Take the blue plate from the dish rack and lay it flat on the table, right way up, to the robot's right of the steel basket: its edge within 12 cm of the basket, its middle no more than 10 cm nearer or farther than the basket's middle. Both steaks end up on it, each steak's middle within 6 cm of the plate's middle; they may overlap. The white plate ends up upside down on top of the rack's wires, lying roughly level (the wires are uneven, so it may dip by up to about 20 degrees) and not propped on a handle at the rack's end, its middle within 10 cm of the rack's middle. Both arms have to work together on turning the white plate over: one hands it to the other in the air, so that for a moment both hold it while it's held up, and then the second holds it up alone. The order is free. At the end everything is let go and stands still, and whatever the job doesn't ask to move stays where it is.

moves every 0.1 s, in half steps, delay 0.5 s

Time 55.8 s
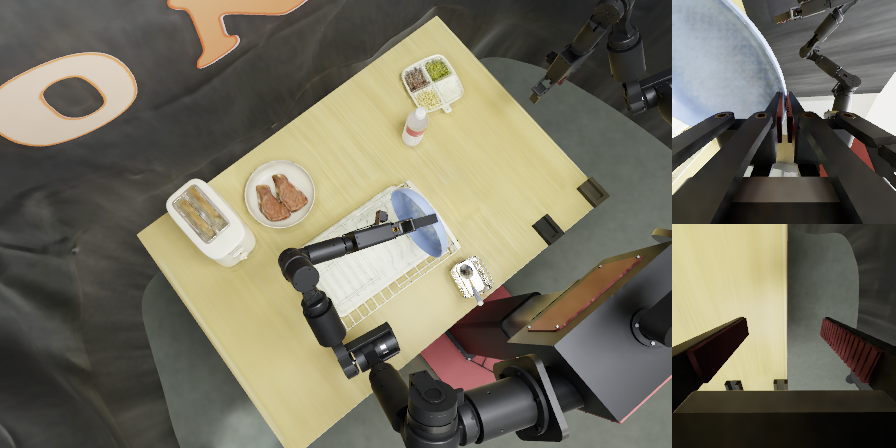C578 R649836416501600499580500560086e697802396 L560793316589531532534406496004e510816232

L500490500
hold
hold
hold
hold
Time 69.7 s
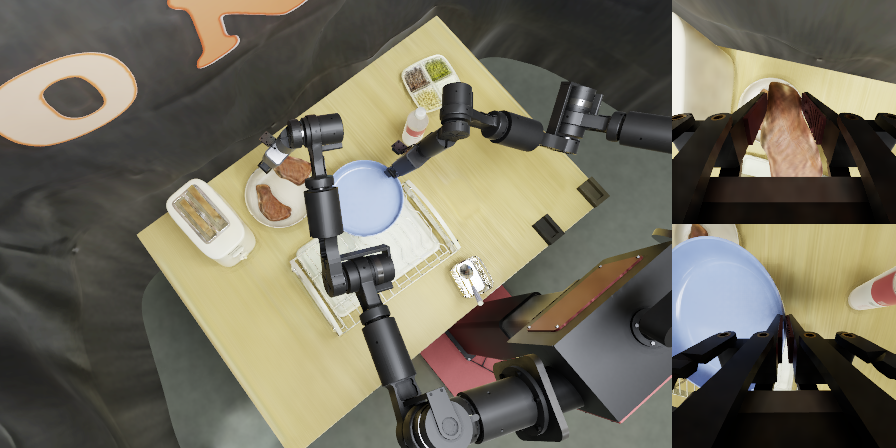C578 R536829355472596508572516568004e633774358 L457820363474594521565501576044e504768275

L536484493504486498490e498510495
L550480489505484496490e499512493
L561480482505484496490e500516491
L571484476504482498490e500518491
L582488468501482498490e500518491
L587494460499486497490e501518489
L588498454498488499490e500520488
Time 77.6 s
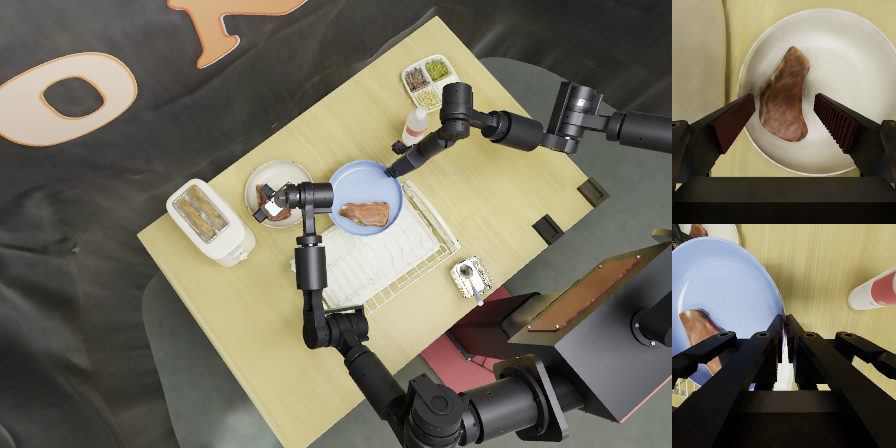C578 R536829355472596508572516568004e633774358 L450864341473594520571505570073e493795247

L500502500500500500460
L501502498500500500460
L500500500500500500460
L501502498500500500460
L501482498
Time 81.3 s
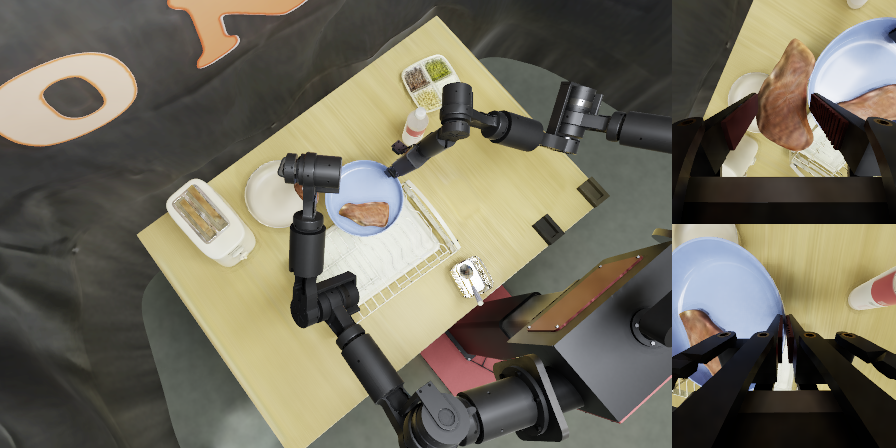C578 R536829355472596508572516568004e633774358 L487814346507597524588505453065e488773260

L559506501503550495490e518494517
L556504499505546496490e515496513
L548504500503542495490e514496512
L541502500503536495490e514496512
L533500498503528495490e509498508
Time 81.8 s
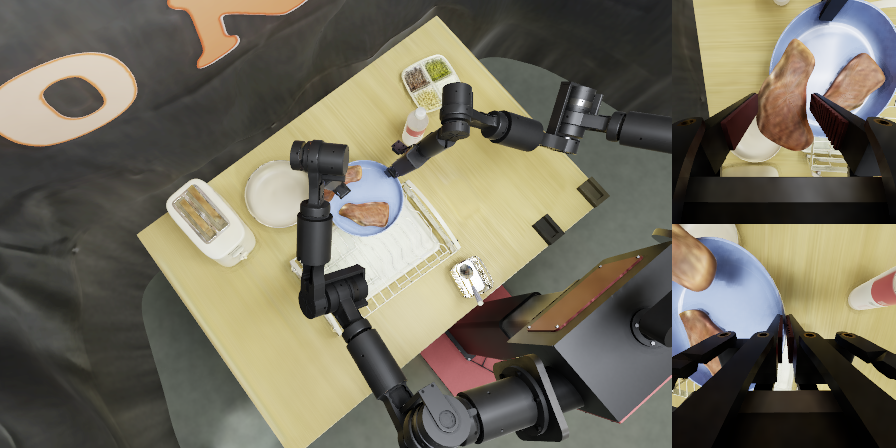C578 R536829355472596508572516568004e633774358 L504817346522596517553503415065e493772265

L526500499502520497490e507500504
L514500499501512498490e503500502
L506500501e500502500
hold
hold
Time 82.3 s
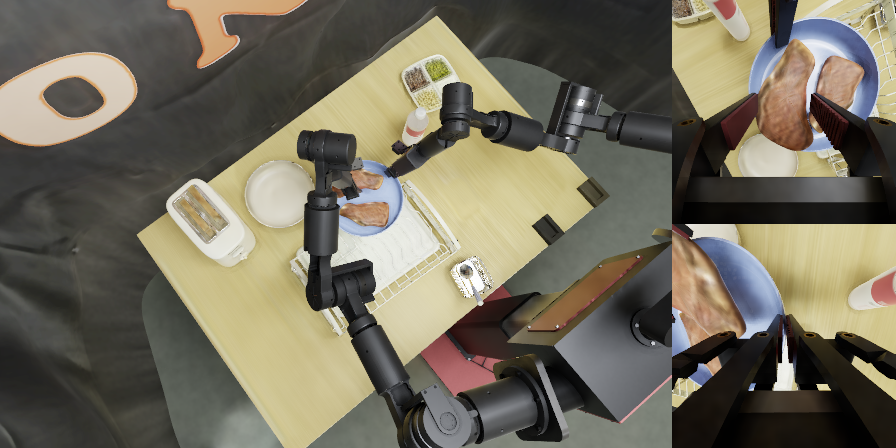C578 R536829355472596508572516568004e633774358 L514818346529595511521504402065e496771268

hold
hold
L502512501
L503524502
L503528502
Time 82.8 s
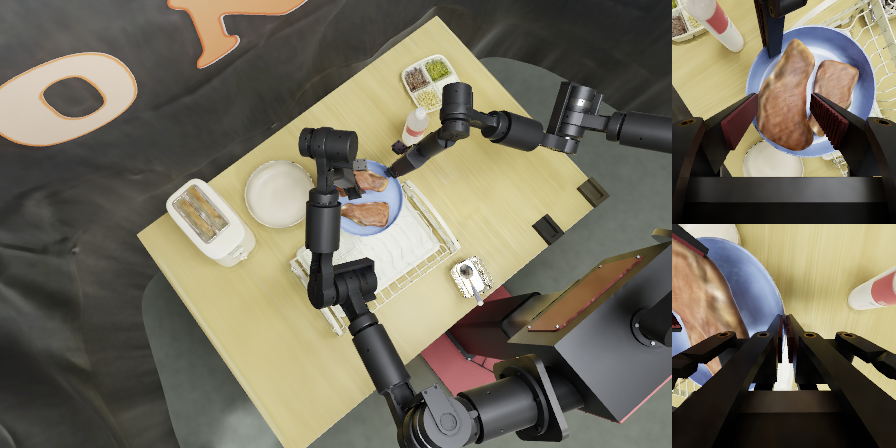C578 R536829355472596508572516568004e633774358 L517818345531595509514505401065e497771269

L502530504
L501522503
L502522501
L500526500
L500530500
L500530500
L501522498
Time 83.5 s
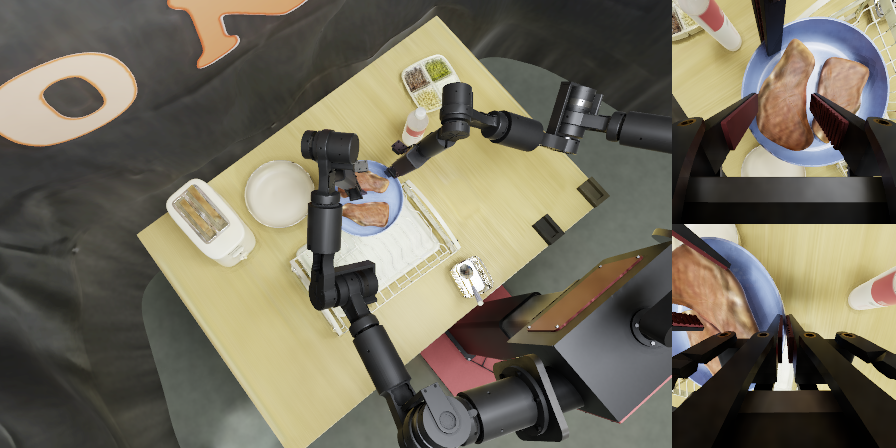C578 R536829355472596508572516568004e633774358 L518823346532594509513505401065e497773268

L501510498500500500514
L500502500500500500511
L498500499500500500511
L500500500500500500505
hold
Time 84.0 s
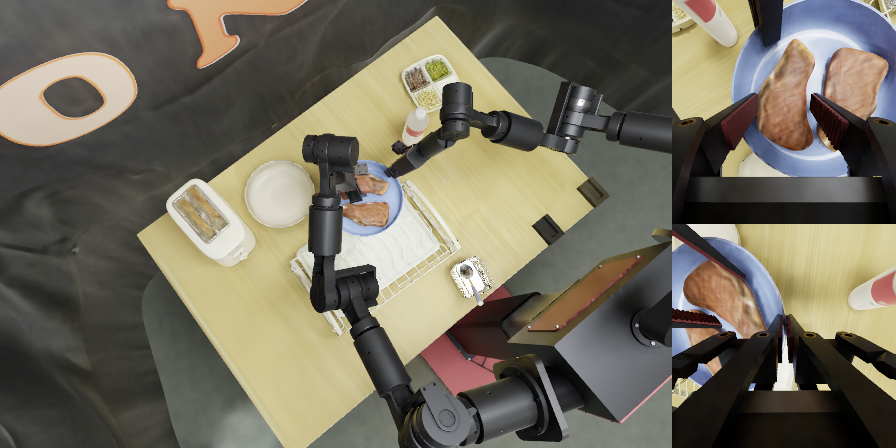C578 R536829355472596508572516568004e633774358 L518829346532594509514505401065e498776267

hold
hold
L500486500
L500472500
L499452502501498498495
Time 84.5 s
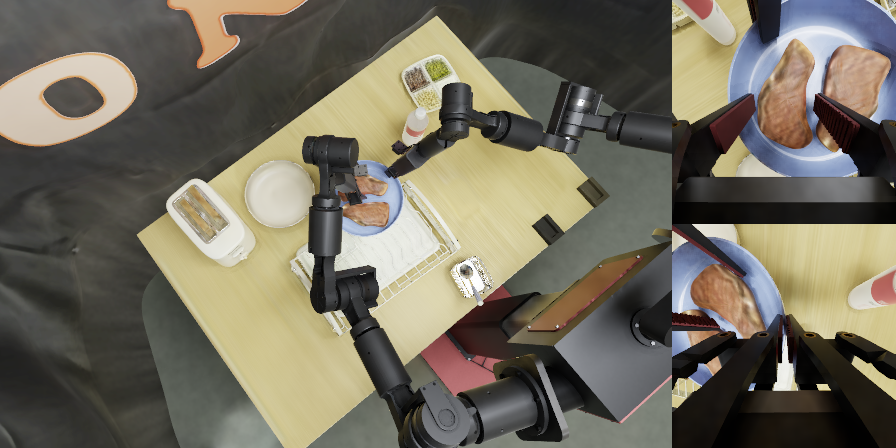C578 R536829355472596508572515568004e633774358 L518830346532594509514504401073e498776266

L499438502501496498495
L499444502501494498480
L499458502501494498483
L500480500500496500490
L500492500
hold
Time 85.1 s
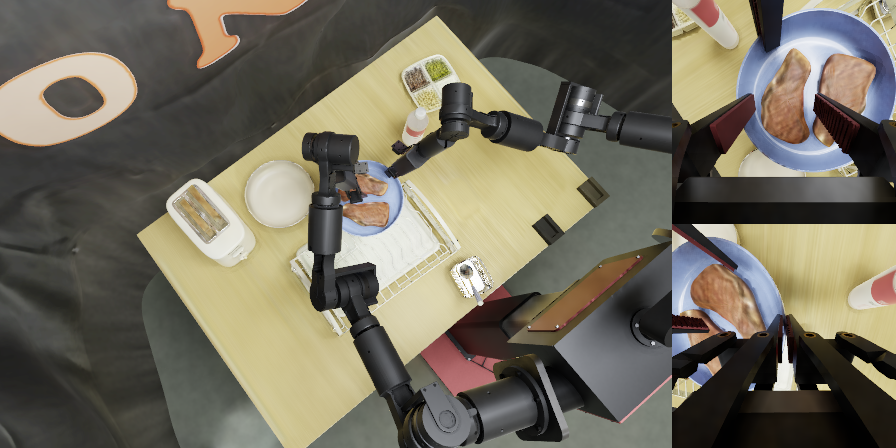C578 R536829355472596508572515568004e633774358 L518823346532594509515504401069e497774268

hold
hold
R503500499e502500501
R506498497501492498496e502500504
R511494493499484497496e502498508
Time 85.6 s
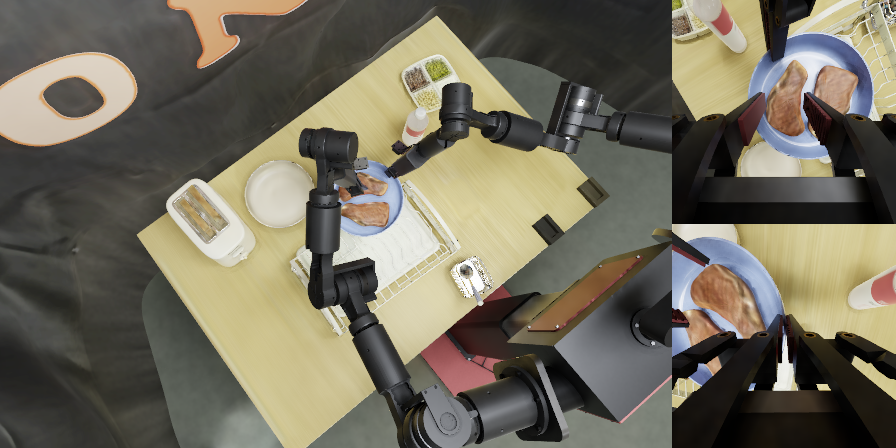C578 R536829355472596508572515568004e633774359 L518817346532594510518504402049e497771269

R517494487498478495496e504498514
R523490483498470495496e505496516
R529486482498462495496e507498520
R534484480498458495496e508496523
R542482478498454495496e509494526
R548480476498448495496e509494528
R552478477498444495496e509492528
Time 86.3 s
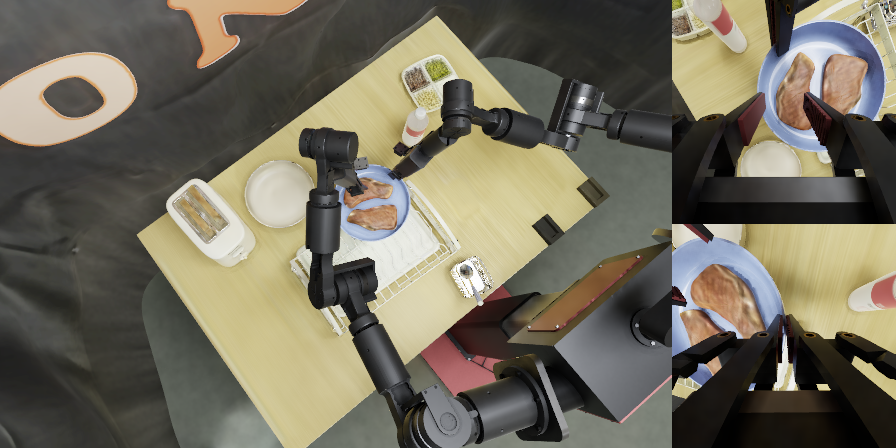C578 R540828352474597503560514579004e634774361 L518817346532594510518504402049e497771269

R557476477498440495496e511490529
R560474479498438496496e510490531
R564472481495438497496e513492530
R570472482495436497496e513490530
R571472485496436500496e515490531
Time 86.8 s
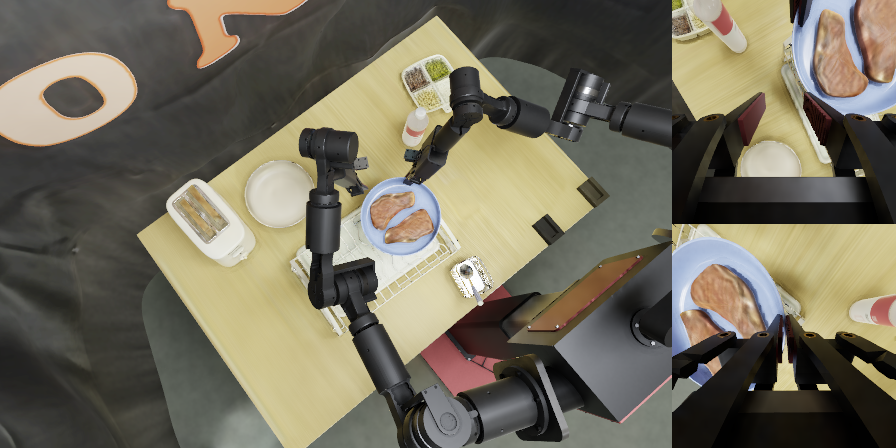C578 R549824347480598492523513596004e636773366 L518817346532594510518504402049e497771269

R571472488496436500496e515490531
R572472490494438499496e512488527
R570474494494442499496e513490526
R566476496493446501496e514492524
R563478499495450502496e512492523
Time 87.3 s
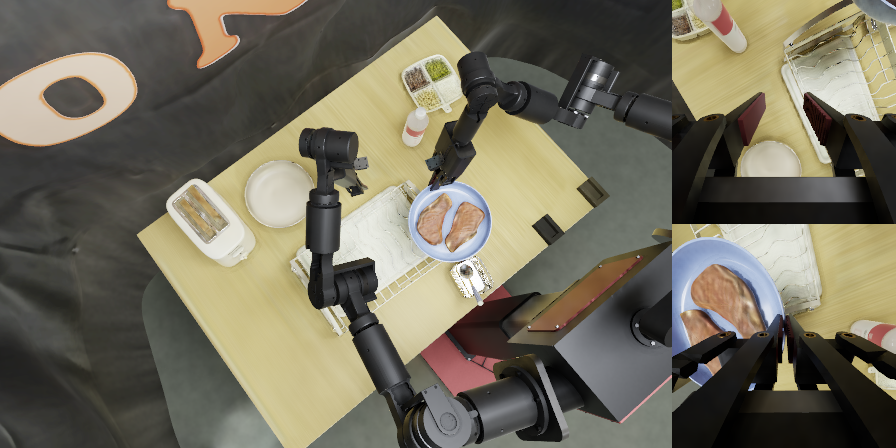C578 R565817341491597479465517592004e639770374 L518817346532594510518504402049e497771269

R556480502495456502496e511492520
R549484503495462502496e509494517
R540486502496470500496e507494513
R529490502496478500496e504494509
R517494503498488499496e502496505
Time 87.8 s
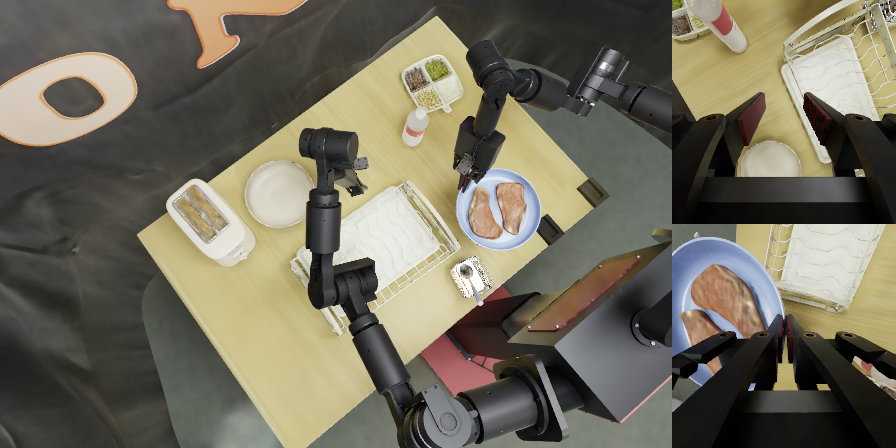C578 R583810338504596472422520559004e642768380 L518817346532594510518504402049e497771269

R508498502e501498503
hold
hold
hold
hold
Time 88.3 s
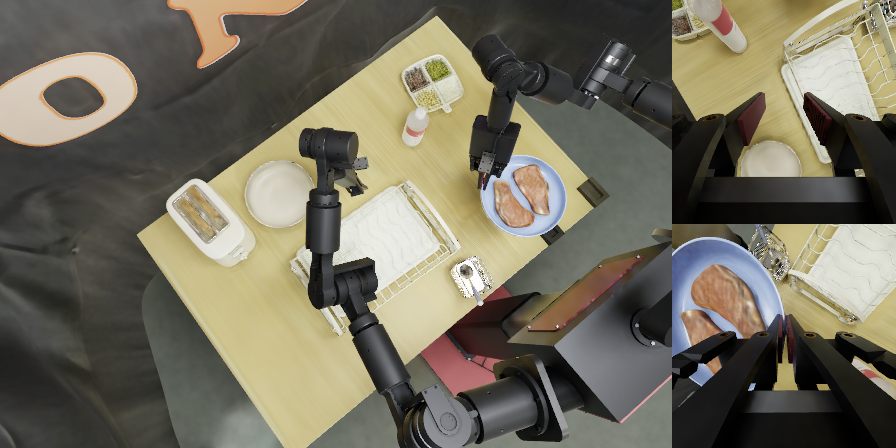C578 R593806338511595470408522533004e644767384 L518817346532594510518504402049e497771269

R497528498e506514501
R488600493e522550498
R487682490498498499496e541586496
R501730489499496497496e557604493
R521720487502494497496e559594490
R525650489e543564492
R516564493e521528496
R504514498
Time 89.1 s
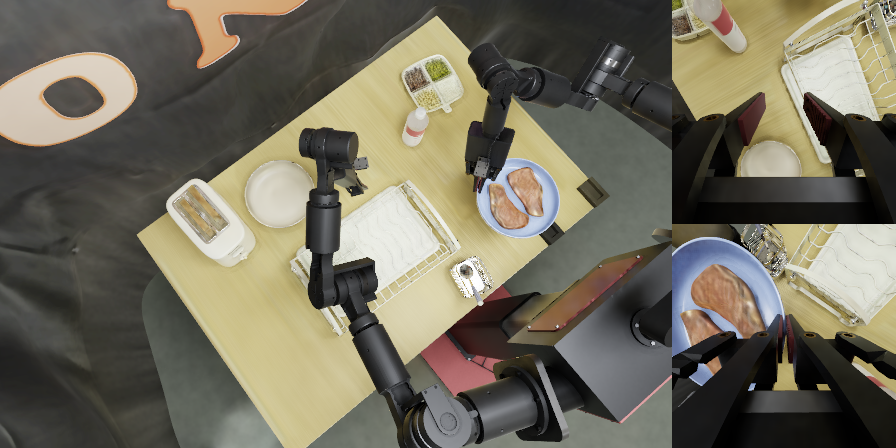C578 R591824338511595470407520531004e648773384 L518817346532594510518504402049e497771269

hold
hold
hold
R498512495
R496522491
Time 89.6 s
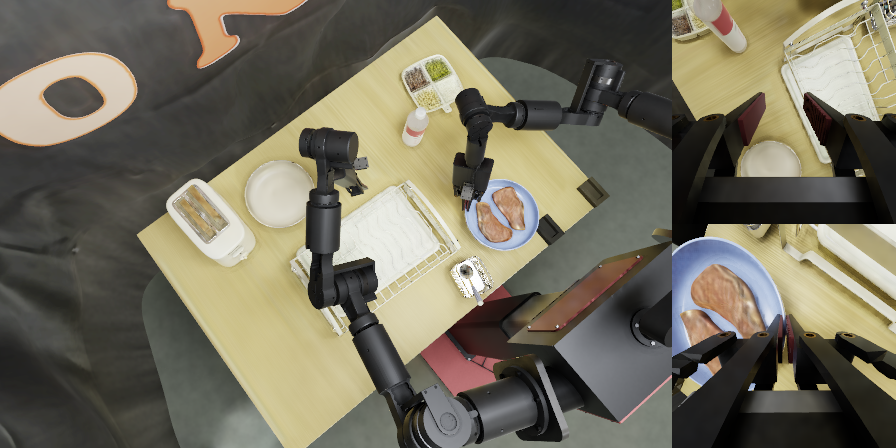C578 R594856336513595471407522529004e657788382 L518817346532594510518504402049e497771269

R495526488
R498526487
R496526486498498499496
R495528488
R495528488
R497526489
R499514493500500500520
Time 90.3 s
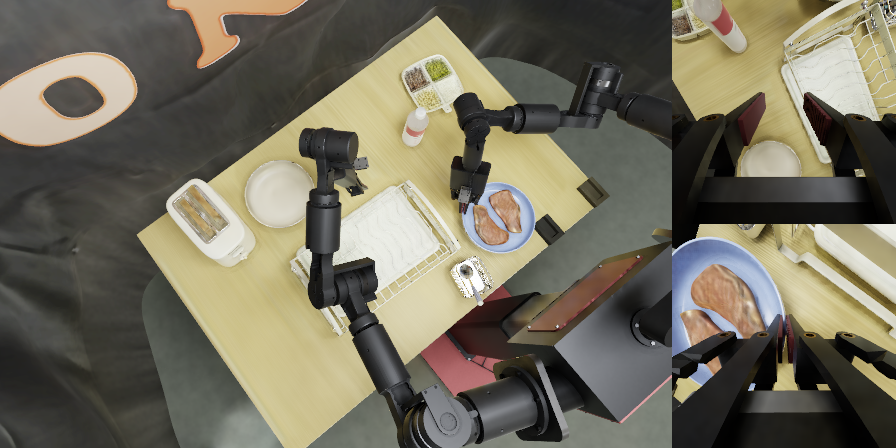C578 R592860334512595471407521529004e656789381 L518817346532594510518504402049e497771269

R502504497500500500520
R501500498500500500518
hold
hold
hold
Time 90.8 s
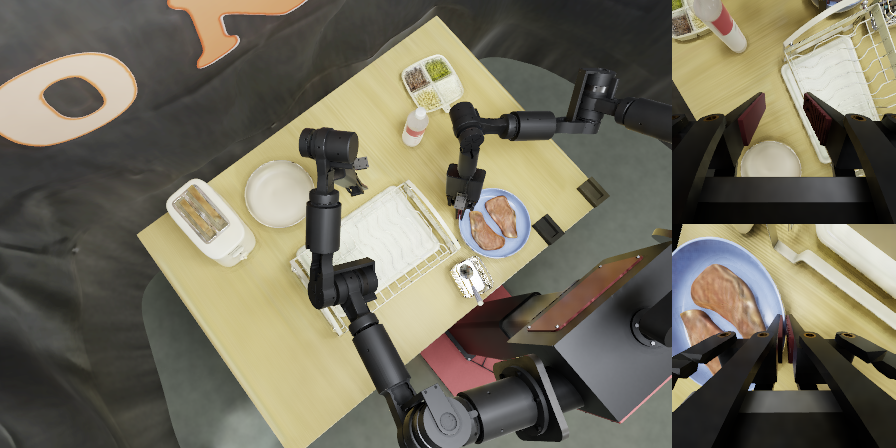C578 R592866331513595471406521528005e656791378 L518817346532594510518504402049e497771269

hold
R496480507
R493460512
R491428516497506501510
R490404517497512501510
R491394511495520504526
R494394503494526506521
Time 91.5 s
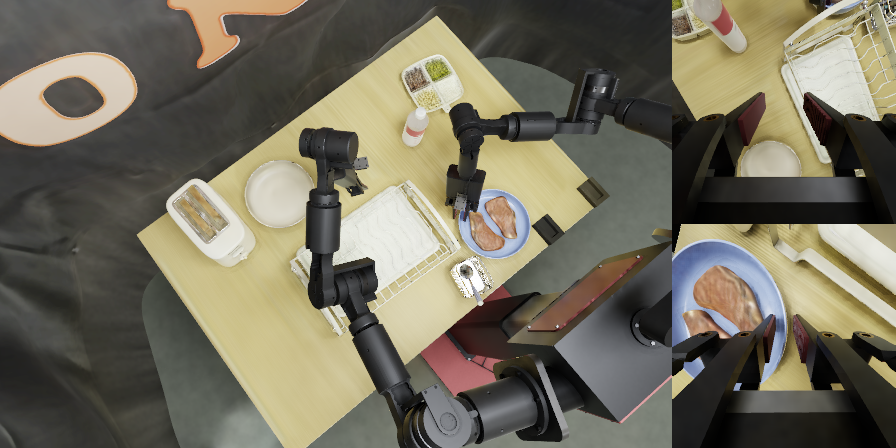C578 R592866331514595471407522528023e656791378 L518817346532594510518504402049e497771269

R498416503494522506524
R498438503495516504513
R499468502496508502507
R499490502
hold
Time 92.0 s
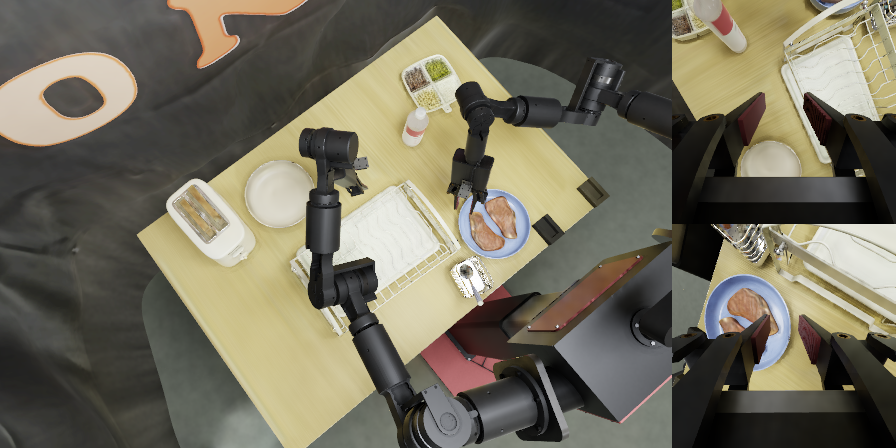C578 R590843333508594466411522541049e655786382 L518817346532594510518504402049e497771269

hold
hold
L499502502501502503500e500500500
L493508505505510507500e498498499
L482516511507518516500e497496498
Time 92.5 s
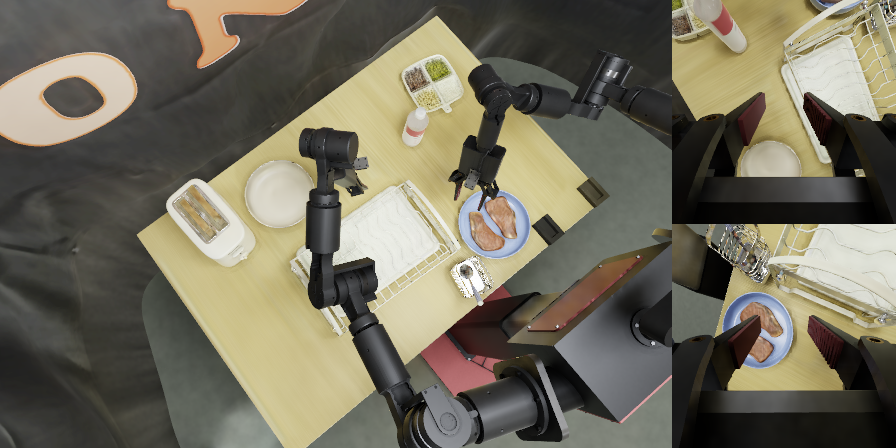C578 R590835334503593463414522547060e656785385 L518817346532594510518504402049e497770269

L475524516508526523500e496490500
L469530519510536531500e496488500
L463536520509544537500e497490498
L459542520507550541500e497488498
L455548518504556541500e497490498
L453552517500560544500e497490498
L451556514495564545500e497490498
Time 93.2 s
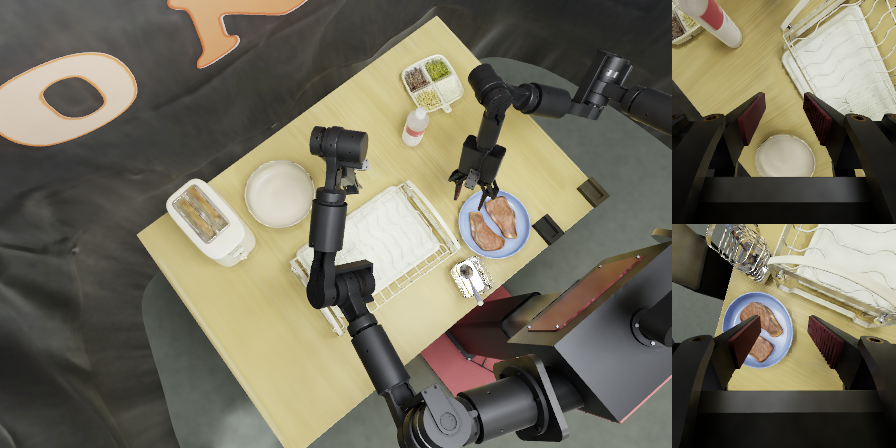C578 R590835334503593463414522546060e656785385 L513821349519597511496512401049e496769269

L451558509491566543500e497492498
L451560505488564541500e497494498
L454562499485562540500e497496498
L457560494482560536500e498496499
L459558491480554532500e498498499
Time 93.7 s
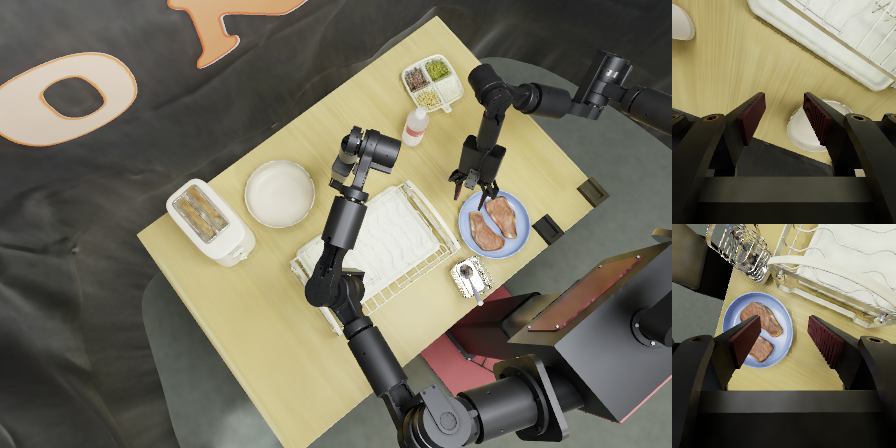C578 R590835334503593463414522546060e656785385 L502834353488599512442503419049e495766268

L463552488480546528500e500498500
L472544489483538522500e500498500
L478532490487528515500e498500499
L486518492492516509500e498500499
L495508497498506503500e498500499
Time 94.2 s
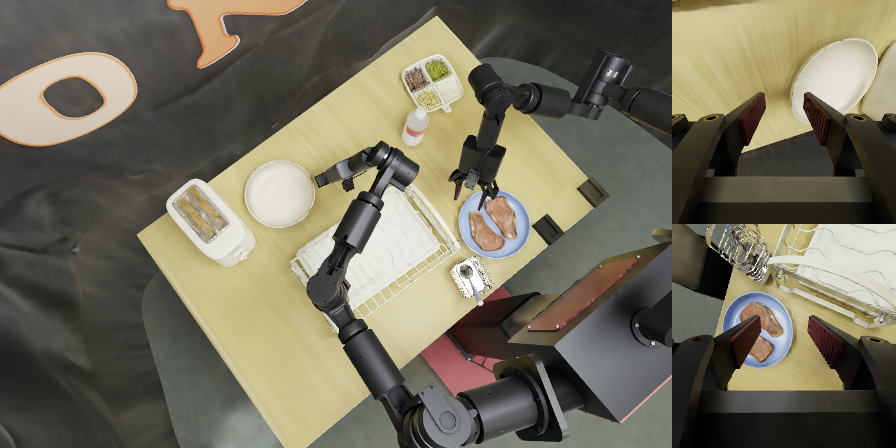C578 R590835334503593463414522546060e656785385 L490849354463592512412469464049e495765268

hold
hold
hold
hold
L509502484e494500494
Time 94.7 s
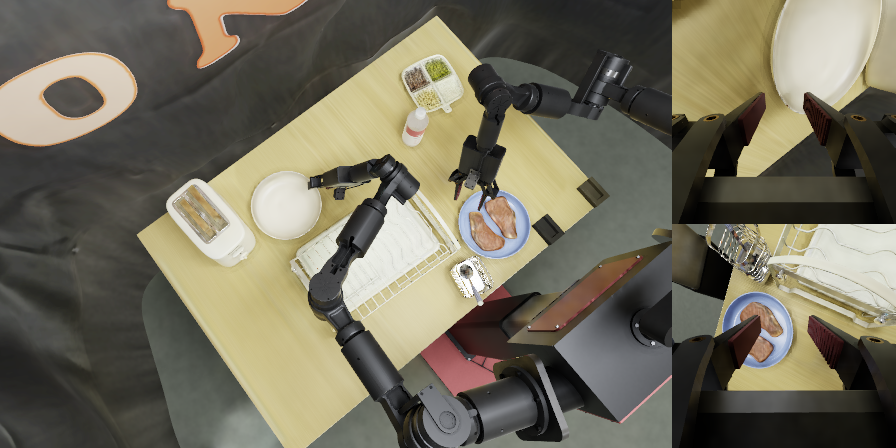C578 R590835334503593463414522546060e656785385 L486855352455588513411456487049e495765268

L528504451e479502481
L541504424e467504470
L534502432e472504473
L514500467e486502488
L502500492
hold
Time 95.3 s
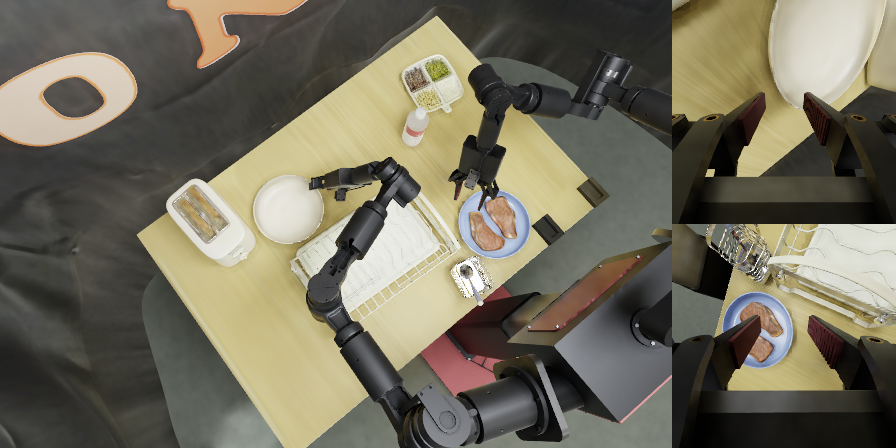C578 R590835334503593463414522546060e656785385 L489856348455588513411456487049e493765266

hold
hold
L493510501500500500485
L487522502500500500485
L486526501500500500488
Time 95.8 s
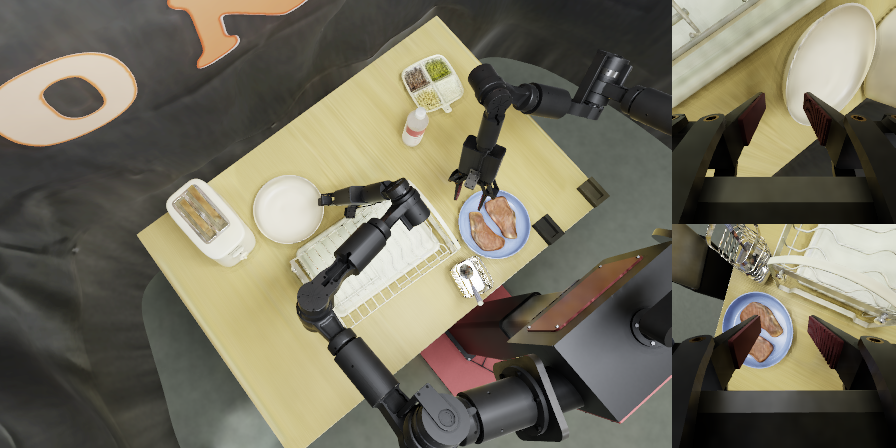C578 R590835334503593463414522546060e656785385 L493856339455588513411456489049e489766262

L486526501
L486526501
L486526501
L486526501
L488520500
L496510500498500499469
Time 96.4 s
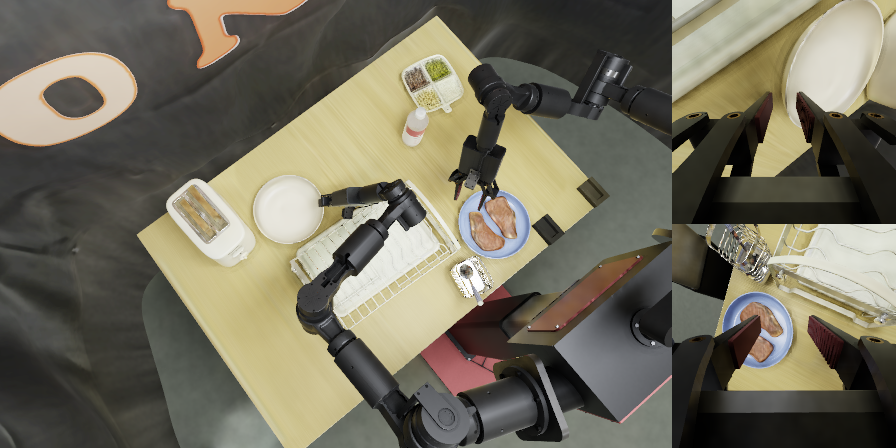C578 R590835334503593463414522546060e656785385 L491860340455588513411456488031e489767262

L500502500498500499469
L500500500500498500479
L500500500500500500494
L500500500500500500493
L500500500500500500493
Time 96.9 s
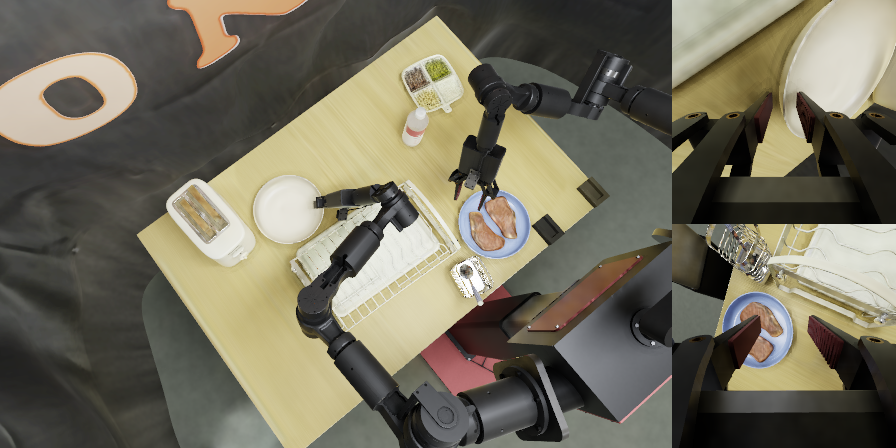C578 R590835334503593463414522546060e656785385 L487865340455588513411456488027e489769261

L500480500
L500460500
L503432502
L507410504
L508402507
L509402508
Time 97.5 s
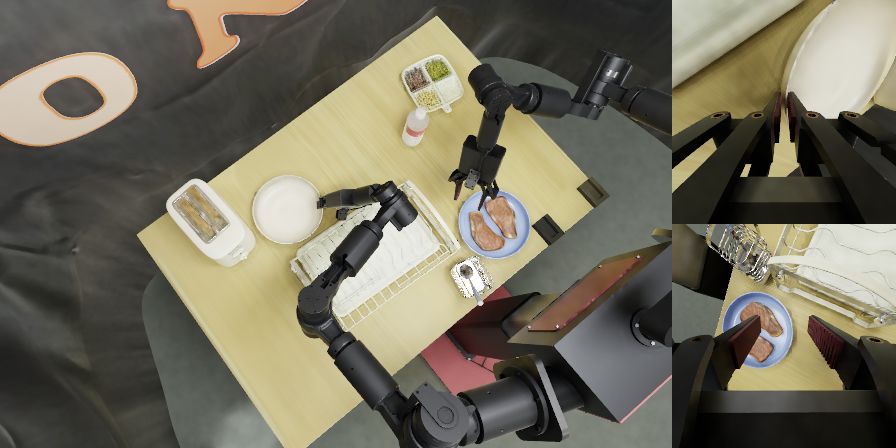C578 R590835334503593463414522546060e656785385 L488865339455589512411457488008e488767261

L512402507
L512402507
L509420505
L506440506
L502470504
